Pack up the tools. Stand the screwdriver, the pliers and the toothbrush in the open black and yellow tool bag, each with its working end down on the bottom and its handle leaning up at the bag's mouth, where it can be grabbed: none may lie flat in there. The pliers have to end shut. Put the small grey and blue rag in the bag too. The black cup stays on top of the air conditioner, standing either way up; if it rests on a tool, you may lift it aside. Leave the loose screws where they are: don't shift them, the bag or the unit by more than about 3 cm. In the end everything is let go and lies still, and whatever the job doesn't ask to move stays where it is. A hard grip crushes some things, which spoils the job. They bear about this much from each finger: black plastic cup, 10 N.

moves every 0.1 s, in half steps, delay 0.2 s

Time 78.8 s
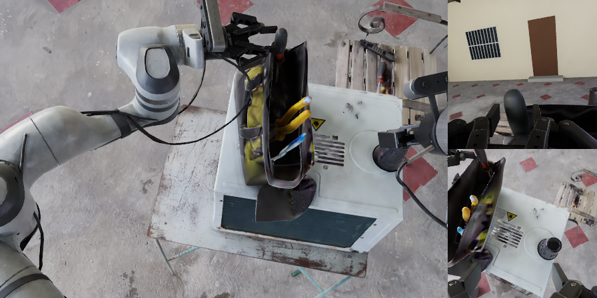C566 R584708354488589544597502524088e645676220 L532731424598510515514513402045e400716317

L437460485
L439446485
L445436486
L457428489
L465430491
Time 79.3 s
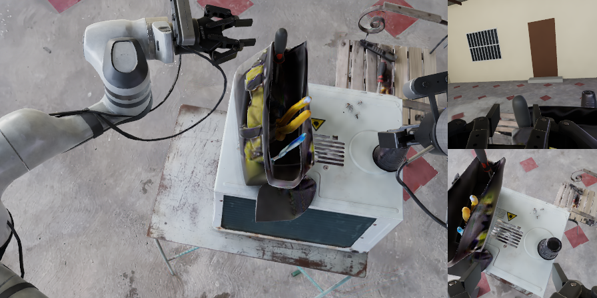C566 R584708354488589544597502524088e645676220 L517721422598510515514513402045e392709310

L479450494
L488466497
L498488500
hold
hold
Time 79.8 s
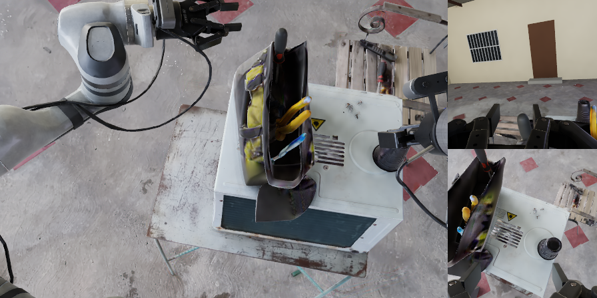C566 R584708354488589544597502524088e645676220 L510707420598510515514513402045e389702305

hold
hold
hold
hold
hold
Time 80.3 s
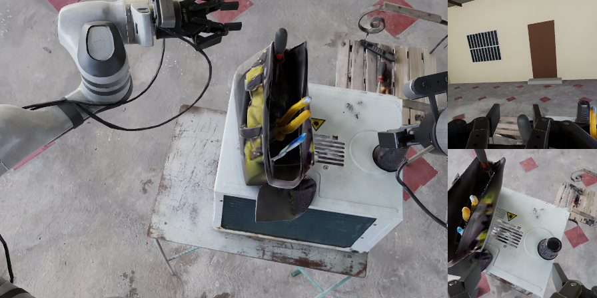C566 R584708354488589544597502524088e645676220 L510707420598510515514513402045e389702305

hold
hold
hold
hold
hold
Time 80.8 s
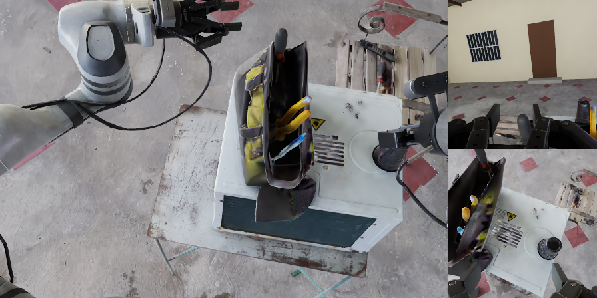C566 R584708354488589544597502524088e645676220 L510707420598511515513513402045e390702305

hold
hold
